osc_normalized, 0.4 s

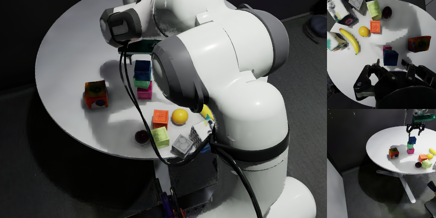R 633 22 183, -2 0 -100, 40 92 -1, 80. Camera -75 213 1025, 50 -19 -84, -35 -94 0

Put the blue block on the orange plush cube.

[-0.003, -0.001, -0.172, 0.000, 0.005, -0.003, -0.66]
